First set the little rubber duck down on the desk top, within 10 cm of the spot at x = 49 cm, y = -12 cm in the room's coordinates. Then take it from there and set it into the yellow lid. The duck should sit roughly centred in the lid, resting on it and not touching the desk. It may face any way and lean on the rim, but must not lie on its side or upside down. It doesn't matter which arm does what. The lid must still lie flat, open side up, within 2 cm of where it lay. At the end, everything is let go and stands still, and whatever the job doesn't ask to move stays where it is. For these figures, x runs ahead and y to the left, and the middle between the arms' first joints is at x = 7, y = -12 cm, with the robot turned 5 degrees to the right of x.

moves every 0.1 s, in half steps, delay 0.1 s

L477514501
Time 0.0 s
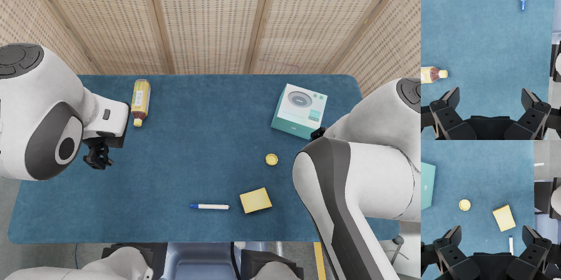C570 R562643283499600499488498401085e550558166 L436643299498600501491500400085e426557181

L452528502500502500500
L436540502500504500494
L440538504500504500494
L446534504500502500493
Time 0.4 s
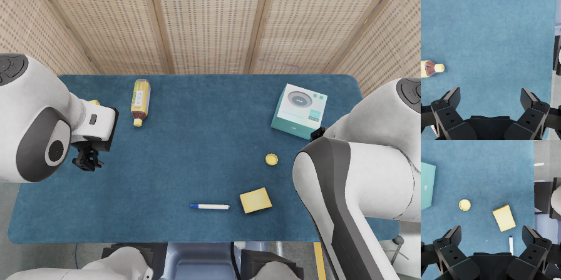C570 R562643283499600499488498401085e550558166 L426649299498600500490500401079e426557182

L443534504
L440536504500504500500
L443534504
L443534504500502500495
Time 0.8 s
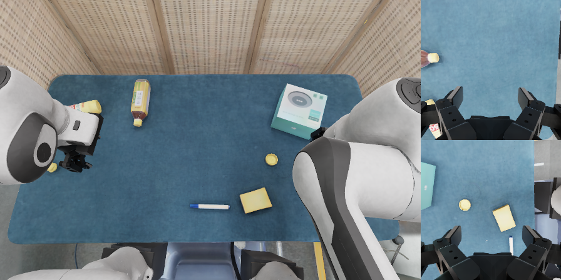C570 R562643283499600499488498401085e550558166 L414656299498600500488500401076e426555186

L442534502500504500495
L442536502500504500493
L443536504
L443536504500502500495
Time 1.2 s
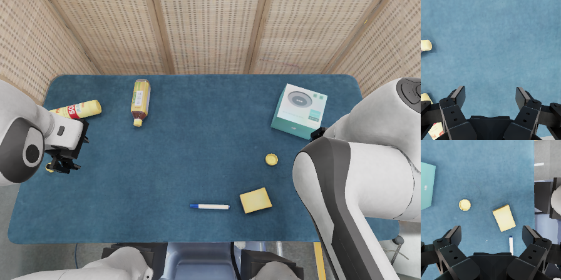C570 R562643283499600499488498401085e550558166 L402663300499600501487500401067e425553192

L441536505
L440534504499504498500
L440534504
L441534505500504500494
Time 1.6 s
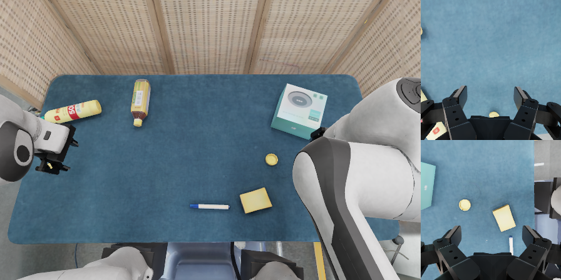C570 R562643283499600499488498401085e550558166 L390670300500600500485500401065e423551200

L443534504501504502494
L442534502500502500494
L440534504
L441534505500502500495
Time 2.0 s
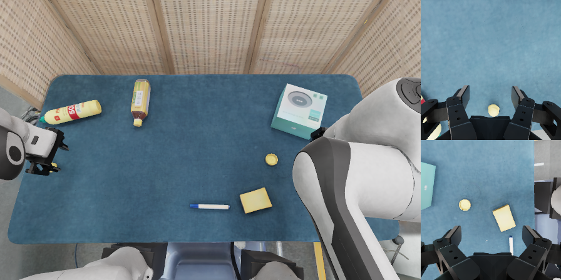C570 R562643283499600499488498401085e550558166 L376678300499600500483500401056e420550212

L444536505500504500500
L444536503499504498495
L443536504
L443536507
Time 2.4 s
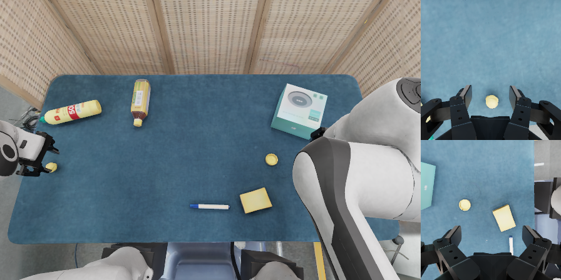C570 R562643283499600499488498401085e550558166 L366685300499600500481500402051e417551223

L446538507500504500500
L451536505
L459532504
L469524503
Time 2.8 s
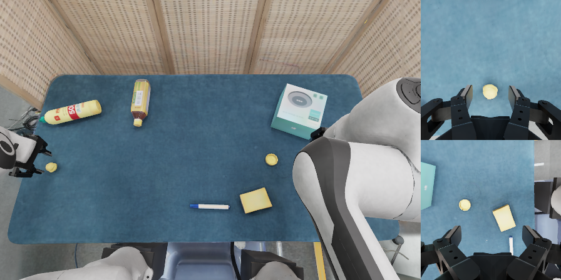C570 R562643283499600499488498401085e550558166 L356692301499600499479499402051e415553234

L480514501
L486512502502502499500
L486512502
L483516501
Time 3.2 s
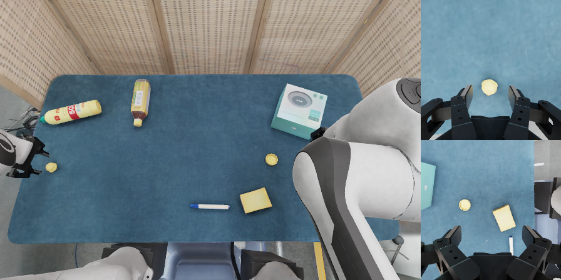C570 R562643283499600499488498401085e550558166 L352695301500600500479500402051e414554239

L487514503
L490512503
L487512500
L487512500
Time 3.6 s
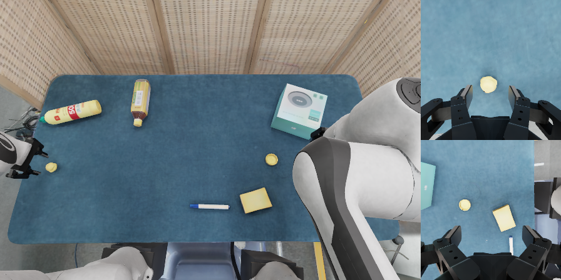C570 R562643283499600499488498401085e550558166 L350697301500600500479500402051e413556243

L490510503500502500500
L495506504
L497502503
hold
